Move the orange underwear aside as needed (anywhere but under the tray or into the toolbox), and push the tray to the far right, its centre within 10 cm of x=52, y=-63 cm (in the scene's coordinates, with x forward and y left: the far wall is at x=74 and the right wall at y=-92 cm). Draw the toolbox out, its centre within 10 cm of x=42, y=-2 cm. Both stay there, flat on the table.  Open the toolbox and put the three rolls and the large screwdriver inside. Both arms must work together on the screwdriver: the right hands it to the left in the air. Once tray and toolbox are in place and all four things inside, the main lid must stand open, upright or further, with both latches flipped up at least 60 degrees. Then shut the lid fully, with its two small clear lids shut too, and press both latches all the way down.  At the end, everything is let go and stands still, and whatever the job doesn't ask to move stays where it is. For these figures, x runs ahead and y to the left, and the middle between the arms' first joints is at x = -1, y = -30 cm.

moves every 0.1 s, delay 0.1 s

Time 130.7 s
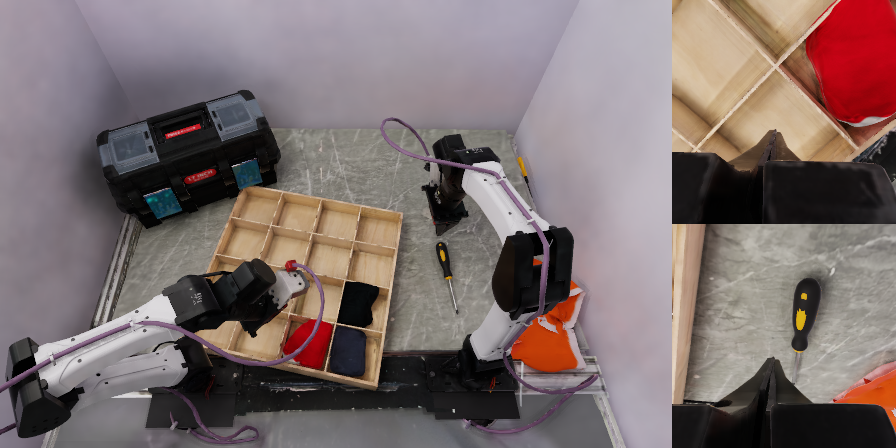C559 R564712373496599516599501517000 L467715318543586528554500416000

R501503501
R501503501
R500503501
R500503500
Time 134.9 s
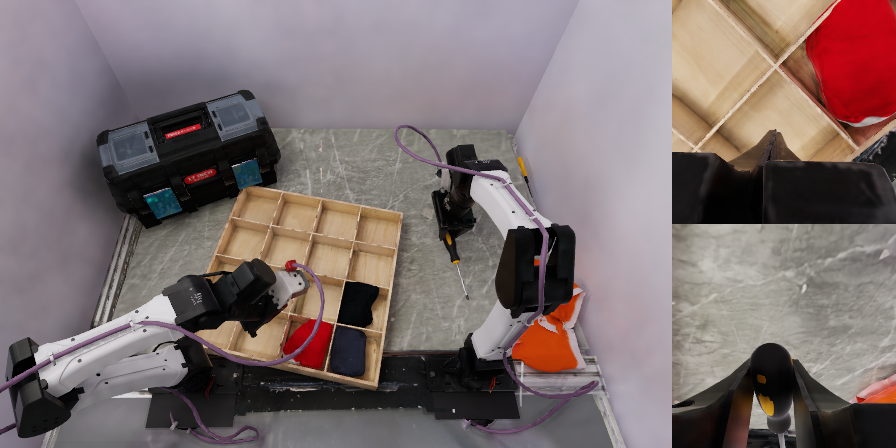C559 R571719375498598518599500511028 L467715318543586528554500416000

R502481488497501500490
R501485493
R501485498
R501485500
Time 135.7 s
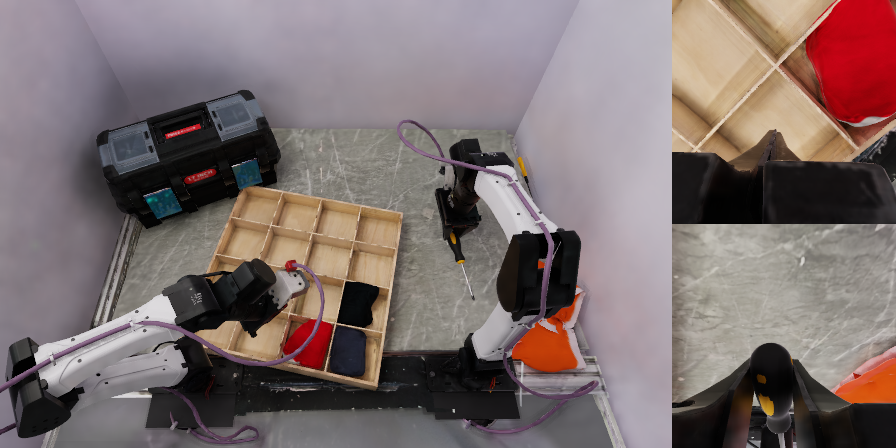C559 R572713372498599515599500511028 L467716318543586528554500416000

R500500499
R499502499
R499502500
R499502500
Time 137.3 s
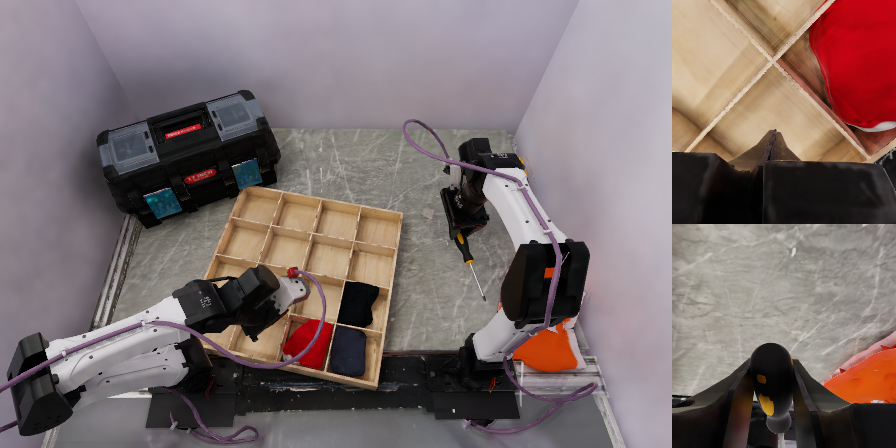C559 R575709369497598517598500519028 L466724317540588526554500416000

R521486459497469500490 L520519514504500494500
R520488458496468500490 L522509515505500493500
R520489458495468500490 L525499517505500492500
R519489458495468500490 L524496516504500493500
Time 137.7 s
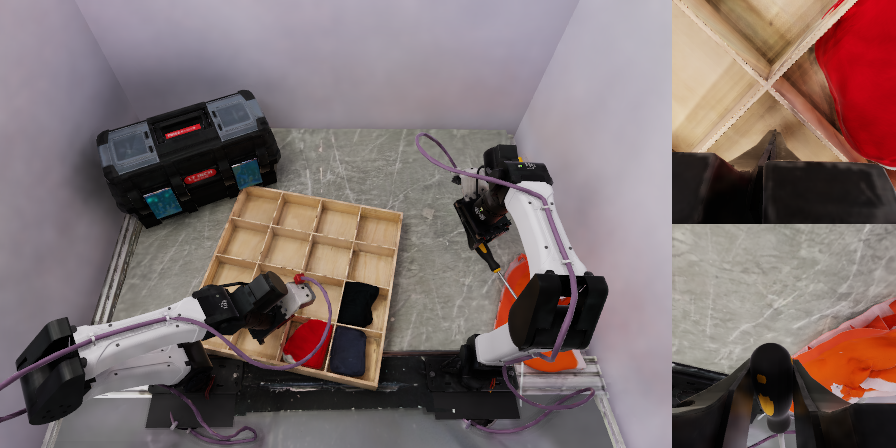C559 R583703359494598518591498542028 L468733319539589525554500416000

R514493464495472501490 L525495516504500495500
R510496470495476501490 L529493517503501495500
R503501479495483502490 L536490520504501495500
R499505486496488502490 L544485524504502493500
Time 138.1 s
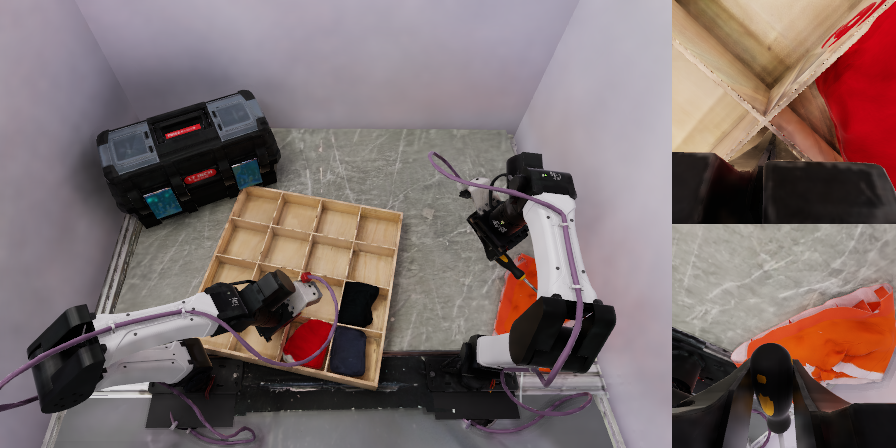C559 R588698350491598516580497560028 L471736321537590525554501416000

R497506490496492502490 L550483525505502491500
R497506492497495502490 L551483525505502490500
R497505493497496502490 L544485521505502490500
R497505493497497502490 L540484520505502490500
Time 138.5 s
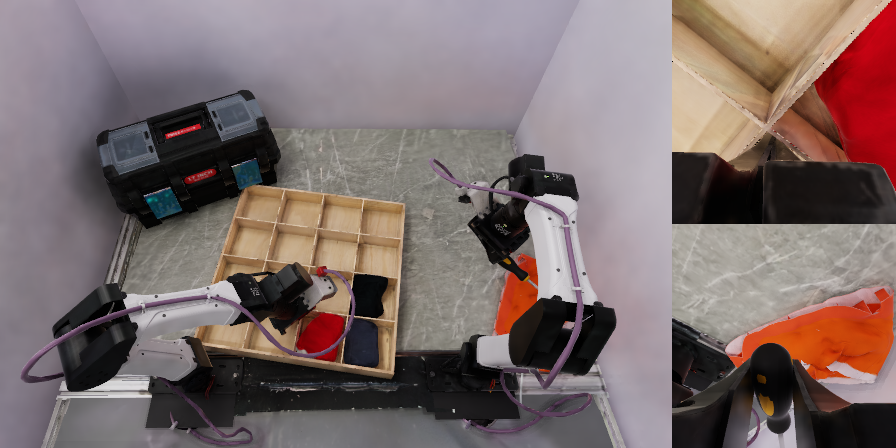C559 R588698349490599514576498565028 L479735324536590524553501415000

R497504494497498502490 L537485518505501491500
R498502495 L537485519505501491500
R499501498 L536486518505501490500
L534486518505501490500
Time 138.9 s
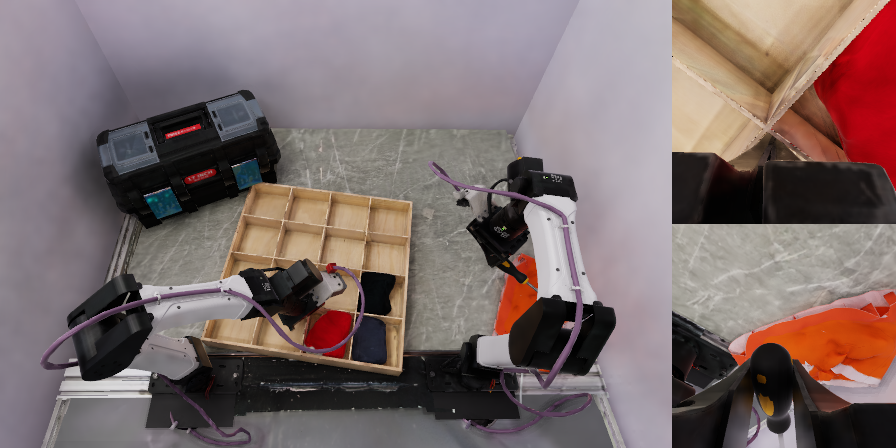C559 R587699348488599511574501567028 L483735326536590523552501415000

L531486516505501490500
L531485516505501490500
L532486516505501490500
L533486516505501491500
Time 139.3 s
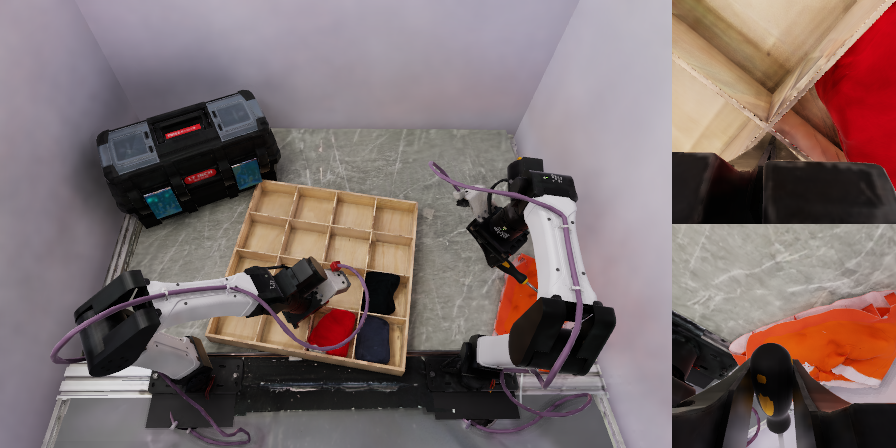C559 R587699348488599511574501567028 L485735327537590523552501414000

L531486516505501491500
L529486515505501491500
L525486513505501490500
L524486513505500490500
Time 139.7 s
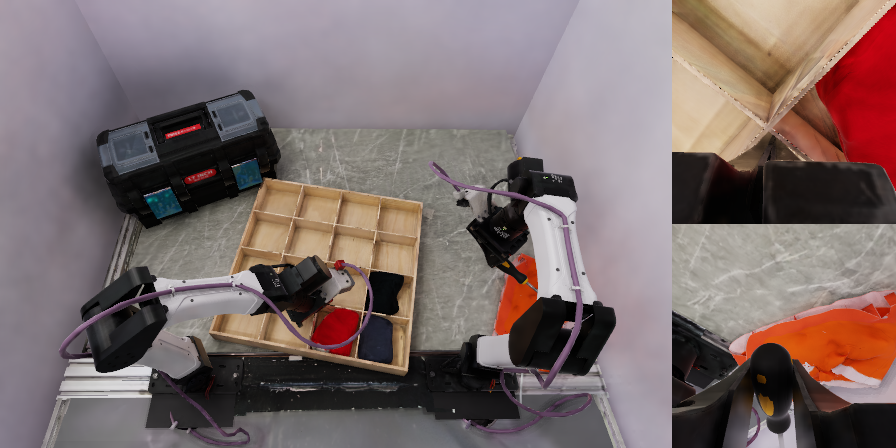C559 R587699348488599511574501567028 L487735328537590523551501414000

L524486513505500491500
L524486513505501491500
L524486513505501491500
L522487512504500491500
L517489510504500492500
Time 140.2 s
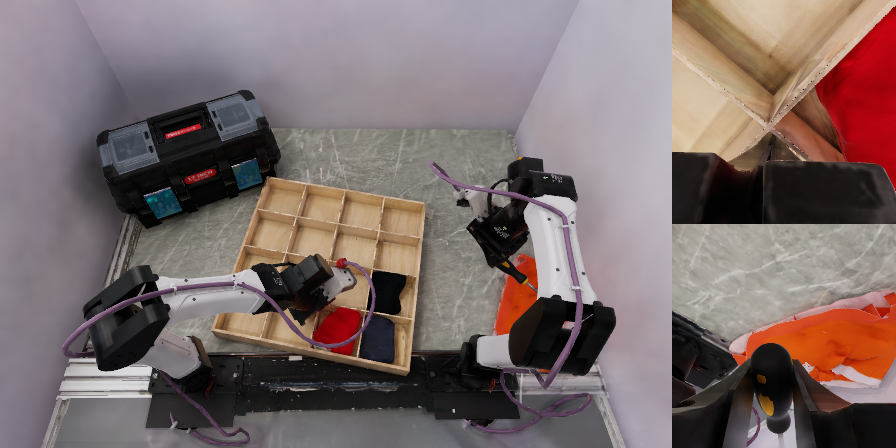C559 R587699348488599511574501567028 L489734329539589524551501414000

L512491507503500494500
L506495504502500497500
L502497502
hold
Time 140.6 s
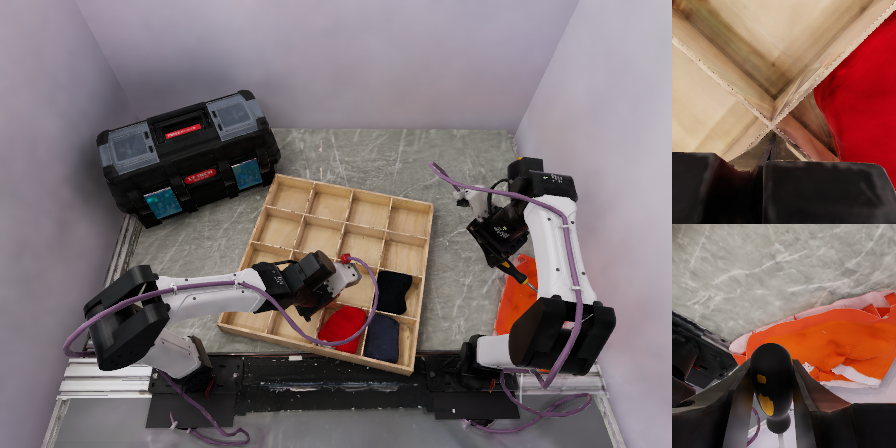C559 R587699348488599511574501567028 L493732331544586526551500414000

hold
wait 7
L501500504
L502500508500498500500
L507500518500496500500
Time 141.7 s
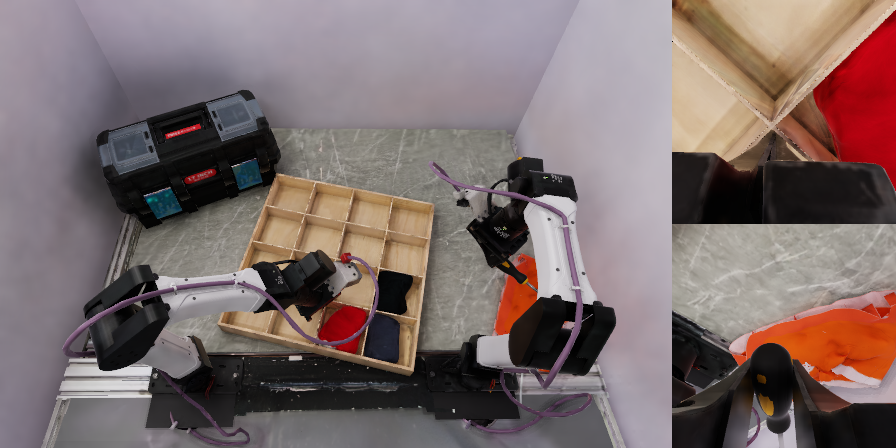C559 R587699348488599511574501567028 L494731331544586527551500414000

L510503527499495501500
L512505536499493501500
L512506540500492502500
L509507541500491503500
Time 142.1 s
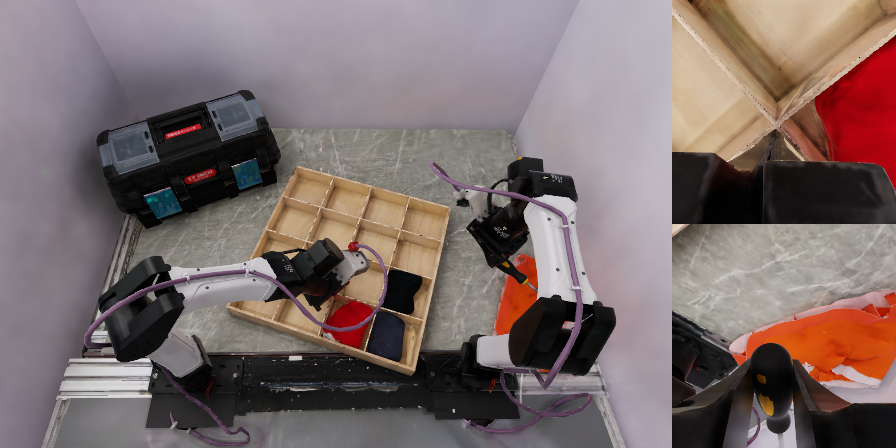C559 R587699348488599511574501567028 L500729337546585527553498415000

L507509541500491504500
L507510540500491504500
L507512538499492505500
L509513537499493505500
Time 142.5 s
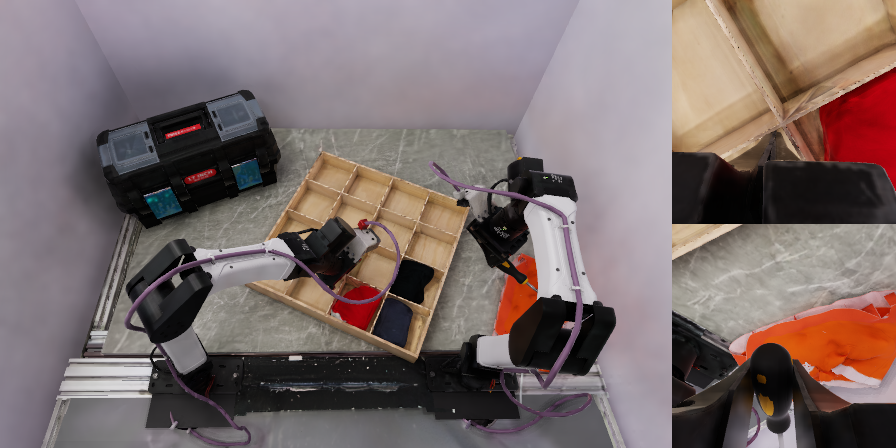C559 R587699348488599511574501567028 L507728350546583531559498419000

L511513537498494506500
L512514535498494506500
L513514534497495506500
L515514532497496506500
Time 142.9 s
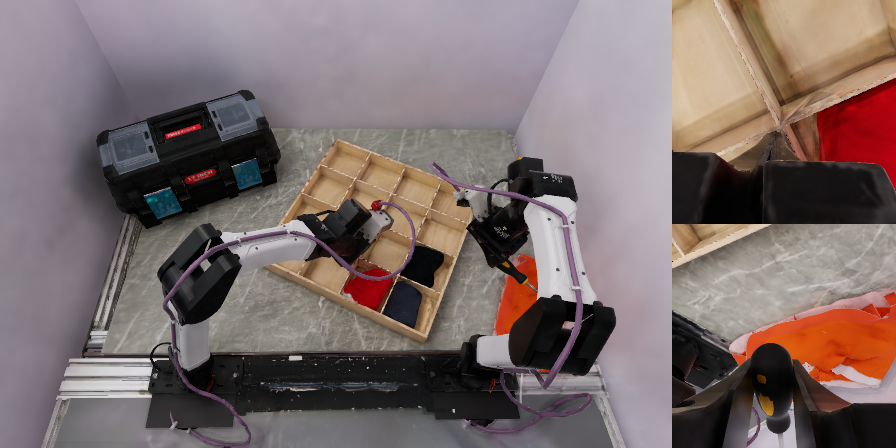C559 R587699348488599511574501567028 L516728362545583534562499421000

L517514529496497506500
L507515518496497506500
L508516515496498506500
L510517514495498507500
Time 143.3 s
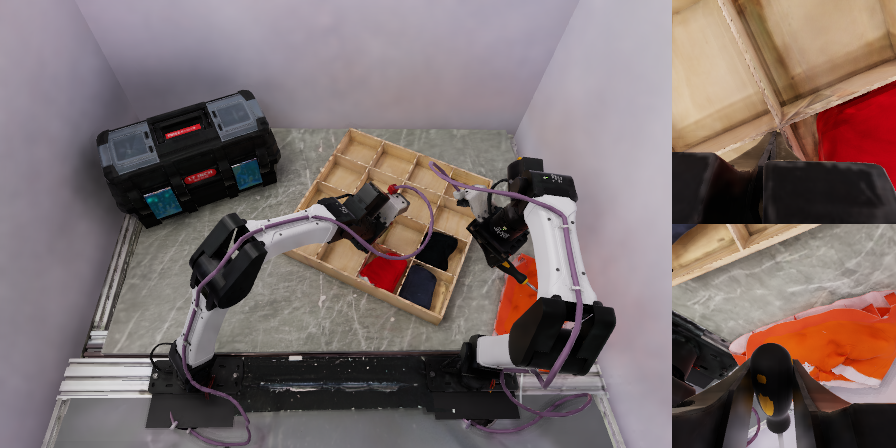C559 R587699348488599511574501567028 L525727372545582536563499422000

L507517511495498507500
L515518514496499505500
L516518511496500505500
L511519507495500506500
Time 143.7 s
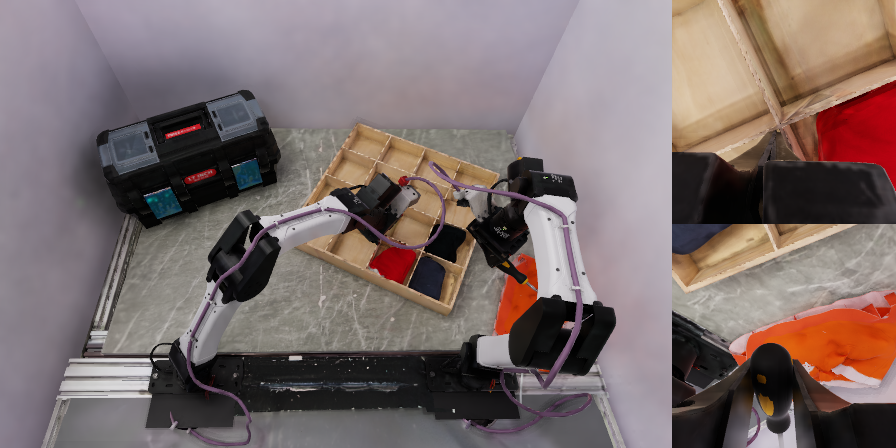C559 R587699348488599511574501567028 L532727378544582536563500423000

L518519508497501503500
L519520506498501502500
L514520502498501503500
L521520506501501499500
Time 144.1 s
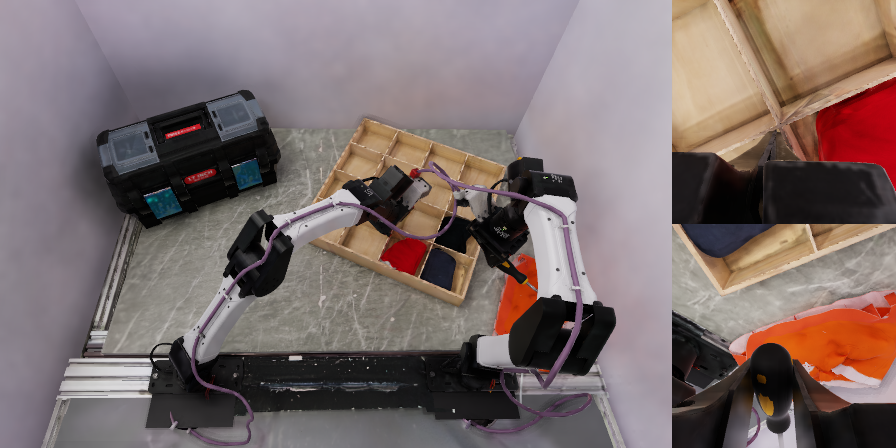C559 R587699348488599511574501567028 L540727383546581536563500422000

L526520510503501497500
L533519513506501493500
L534518516507501491500
L527517515507500492500
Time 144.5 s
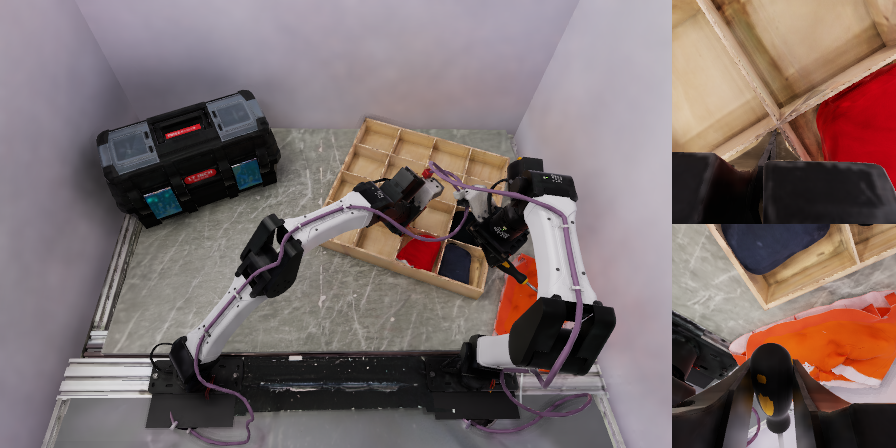C559 R587699348488599511574501567028 L548727384551578538561499420000

L524515513506500492500
L520515513506500493500
L518514512506499493500
L515514512505499494500
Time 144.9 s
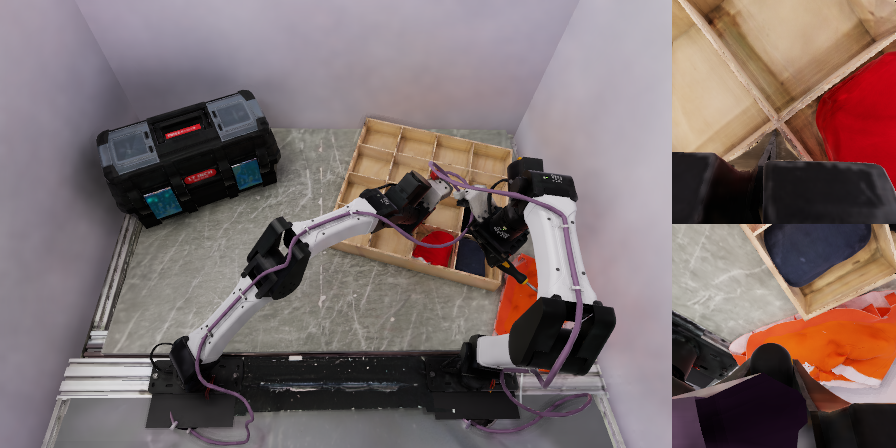C559 R587699348488599511574501567028 L556728386558571541559499419000

L512514511505499495500
L507515509503499497500
L506515509503498498500
L506515509503498498500
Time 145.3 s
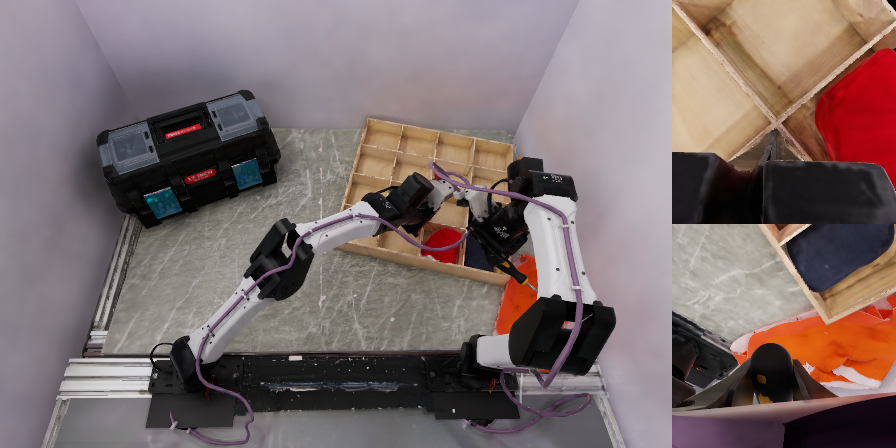C559 R587699348488599511574501567028 L560728387562566543558499419000

L507516509503498497500
L506516509503498498500
L503516508502498499500
L500515508
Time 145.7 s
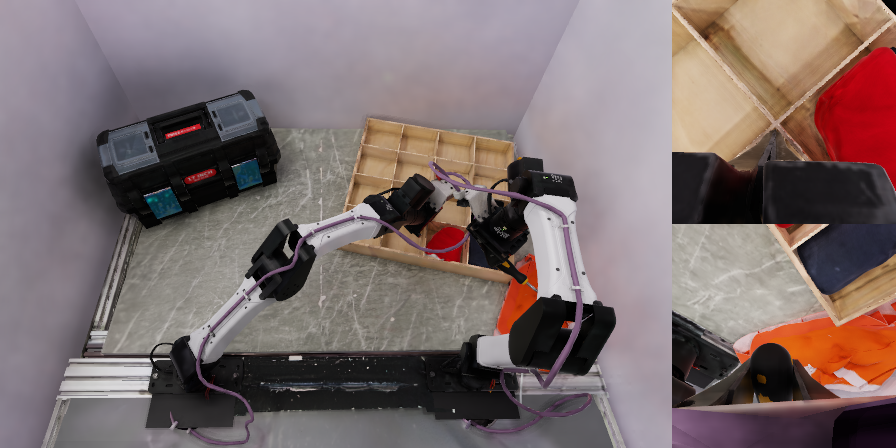C559 R587699348488599511574501567028 L562728388564563544558499418000

L499515507
L499515507
L498515507
L497514506
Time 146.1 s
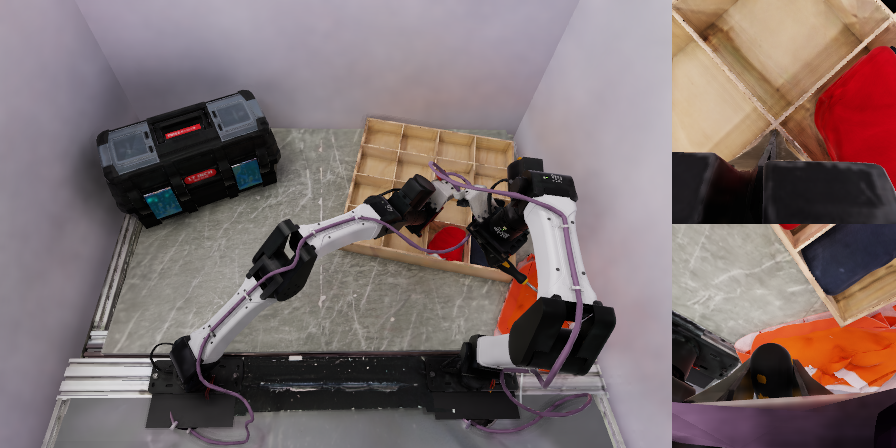C559 R587699348488599511574501567028 L563729388565562545558499418000

L496513505
L495510505
L494508504
L494506504
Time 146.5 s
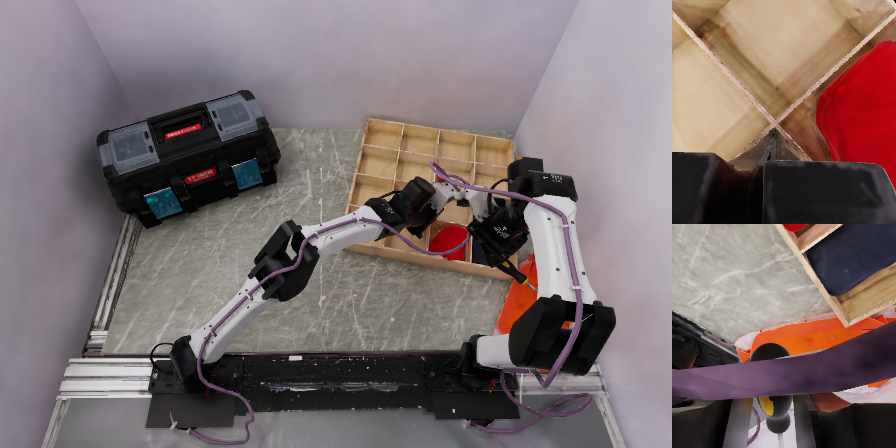C559 R587699348488599511574501567027 L564731388565562545558498418000

L494504504
L494504503
L494504503
L494504503
L495503503
L495503503
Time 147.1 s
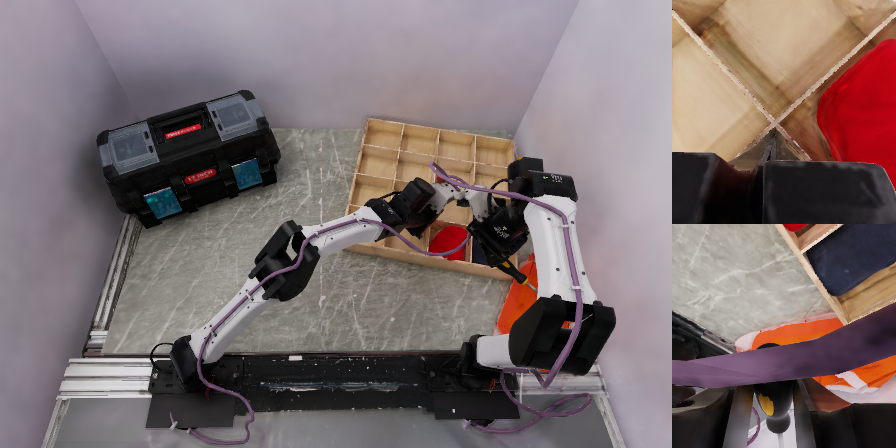C559 R587699348488599511574501567027 L564731388565562545558499419000

L496501503
L496501503
L496502503
L496501502
L496501502
L496502502
L496502502
L496502502
L497501502
L497500502
L497500502
L497500501
L497500502
L498500501
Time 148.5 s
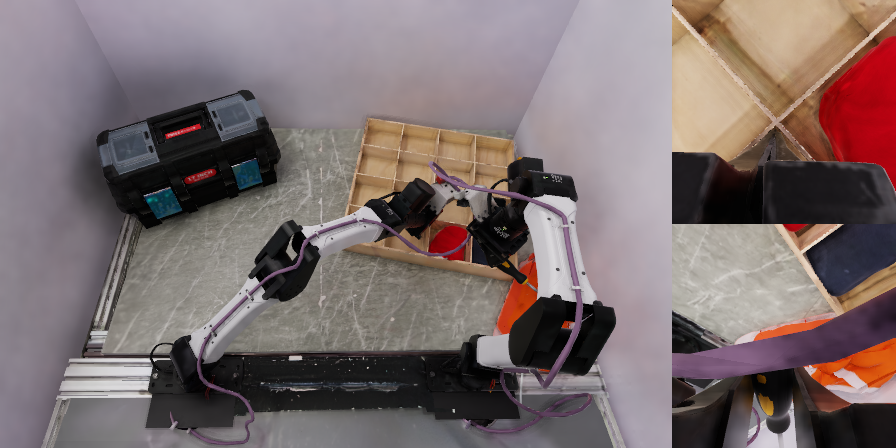C559 R587699348488599511574501567027 L563732389564562545558499419000

L498499501
L498499501
L499499501
hold
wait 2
